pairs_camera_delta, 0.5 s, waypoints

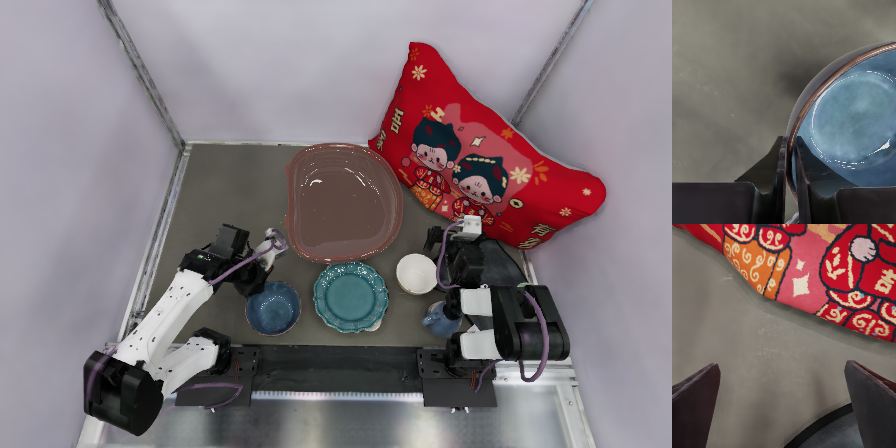R 321 24 1016, 6 -75 66, 100 9 1, 88. L -196 165 908, 41 25 88, 65 60 -47, 5. Camera 977, 2 -50 -87

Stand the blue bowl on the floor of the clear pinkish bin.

R: position x=+0 y=+0 z=+0 | L: position x=+58 y=-132 z=-52 rotation rx=+0.8 ry=-9.4 rz=-15.5 grip=-5
